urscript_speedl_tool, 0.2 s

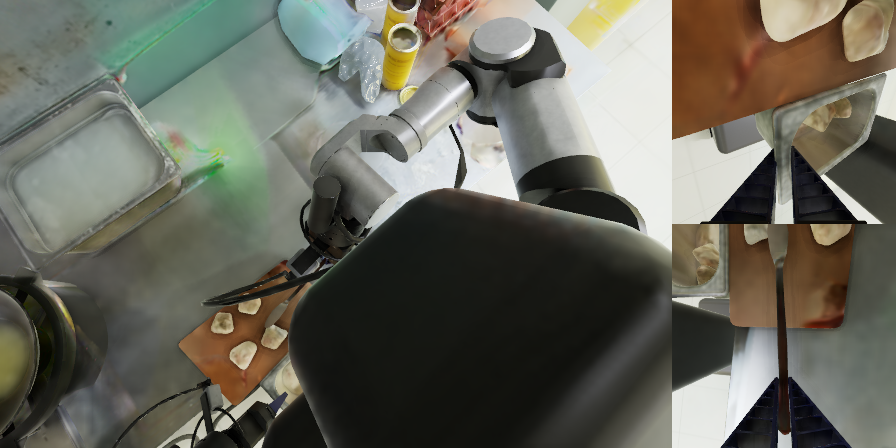R -23 730 79, -19 92 -34, -73 10 68, 12. L -114 788 -202, 44 81 40, 57 -59 57, 14. Camera 784, 0 98 21, 100 0 0

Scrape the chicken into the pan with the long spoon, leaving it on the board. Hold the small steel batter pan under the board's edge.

speedl(in_tool([0.072, 0.251, 0.013, -0.32, 0.02, -0.01]), a=5) # right
rq_move(255) # right
speedl(in_tool([0.004, -0.007, -0.008, 0.00, 0.00, 0.00]), a=5) # left
rq_move(255) # left
